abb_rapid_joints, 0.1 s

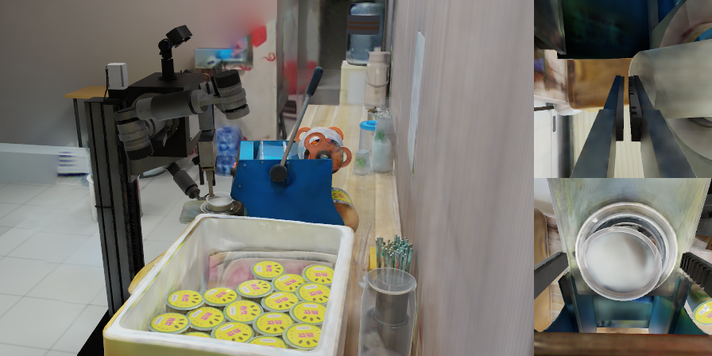R joints 13 78 7 -125 103 92 -74, 177 -195 252, 6 0 -100, -13 99 -1, 92. L joints -56 -114 125 -77 -108 42 63, 195 -177 100, 45 -87 20, -10 18 98, 4. Camera 519 -1777 870, -10 93 -34, 99 10 0
T_ROB_R: MoveAbsJ [12.9,78.0,7.3,-124.8,102.9,92.2,-74.2], vmax, fine, tool0;
T_ROB_R: g_MoveTo 91.8;
T_ROB_L: MoveAbsJ [-55.8,-114.1,125.2,-76.9,-108.1,41.8,62.8], vmax, fine, tool0;
T_ROB_L: g_MoveTo 4.0;

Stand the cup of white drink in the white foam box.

T_ROB_R: MoveAbsJ [9.9,78.1,4.0,-125.2,99.1,90.7,-74.0], vmax, fine, tool0;
T_ROB_R: g_MoveTo 91.3;
T_ROB_L: g_MoveTo 3.2;
